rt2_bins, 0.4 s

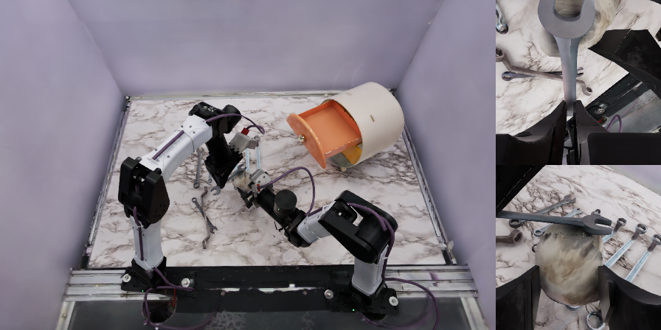R 301 56 105, 66 75 -3, 74 -65 18, 54. L 276 123 143, -14 -22 -97, -62 -74 26, 10. Camera -150 -16 954, 52 7 -85, 9 -100 -3

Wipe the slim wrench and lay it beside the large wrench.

0 130 127 106 128 128 127 117 128 128 128 128 128 128 255
